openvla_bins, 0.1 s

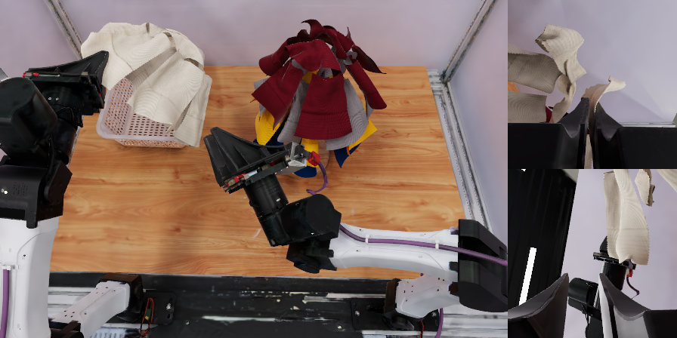R -58 -50 613, -43 -90 4, -45 26 85, 30. L -254 -180 634, -3 -85 53, 10 -53 -84, 5. Camera 962, -2 -50 -87

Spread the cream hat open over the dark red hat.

128 128 128 128 128 128 90 128 128 127 127 130 126 0
